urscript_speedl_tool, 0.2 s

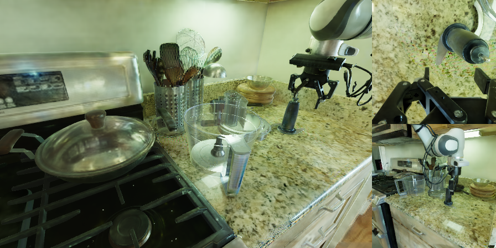R 435 239 627, -1 100 2, -66 -2 75, 71. Camera 346, 0 45 89, 100 0 0

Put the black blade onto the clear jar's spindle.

speedl(in_tool([0.063, 0.027, 0.002, 0.01, -0.01, 0.05]), a=5)
rq_move(52)
